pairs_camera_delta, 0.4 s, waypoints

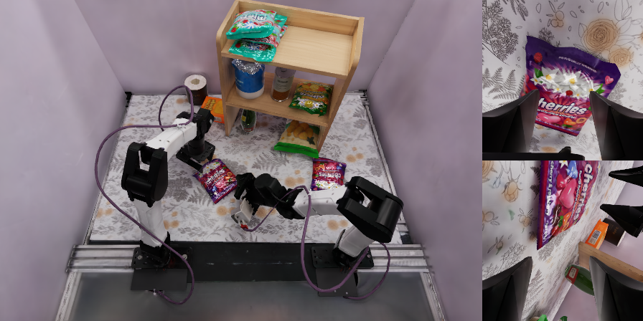R 5 86 977, -71 -5 70, -50 -66 -56, 64. L -145 14 1030, -15 45 88, 49 -74 46, 58. Camera 951, -2 -51 -86

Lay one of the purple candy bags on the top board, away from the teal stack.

R: position x=-38 y=+30 z=-11 rotation rx=+0.2 ry=+11.7 rz=+18.3 grip=+1 | L: position x=+7 y=-10 z=+7 rotation rx=+0.2 ry=+11.6 rz=+18.2 grip=-1
